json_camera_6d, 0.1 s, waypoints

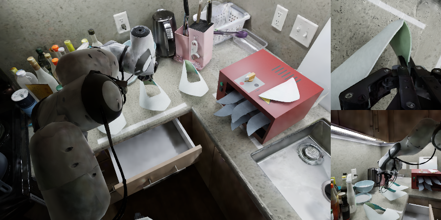R -78 -160 1110, 4 37 93, 64 -72 27, 6. Camera 862, -10 -61 -79
{"arm": {"position": [-0.078, -0.160, 1.110], "rotation": [-0.769, -0.582, 0.264, 0.638, -0.723, 0.266], "gripper": 0.006}}

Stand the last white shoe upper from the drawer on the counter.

{"arm": {"position": [-0.068, -0.157, 1.130], "rotation": [-0.700, -0.652, 0.291, 0.711, -0.672, 0.206], "gripper": 0.000}}
